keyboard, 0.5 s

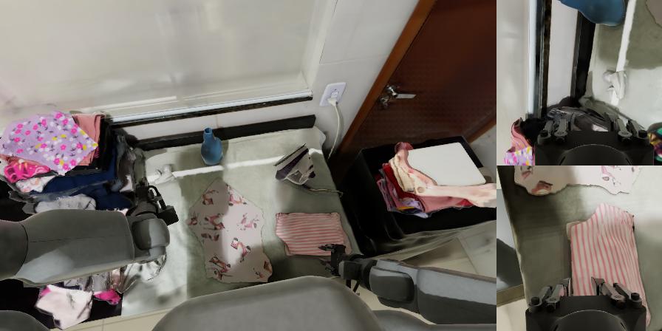R 243 914 165, -28 89 35, 8 -35 93, 34. L -312 741 338, -30 60 74, 23 80 -55, 48. Camera 958, 0 88 48, 100 0 0

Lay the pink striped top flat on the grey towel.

R> d18 r72 w6 i1 j4
